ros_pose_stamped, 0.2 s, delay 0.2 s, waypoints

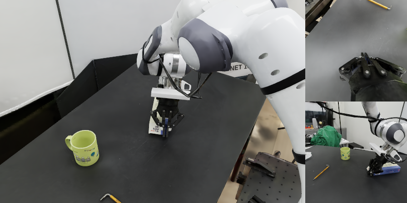R 483 -243 24, -22 50 -84, 90 43 2, 8. Camera 147 381 751, 42 -66 -63, -85 -53 0
pose: {position: {x: 0.4835, y: -0.2433, z: 0.0237}, orientation: {x: -0.511, y: -0.812, z: -0.158, w: 0.234}}
gripper: {position: 0.0082}

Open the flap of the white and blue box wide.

pose: {position: {x: 0.4808, y: -0.2420, z: 0.0308}, orientation: {x: -0.507, y: -0.812, z: -0.152, w: 0.247}}
gripper: {position: 0.0077}
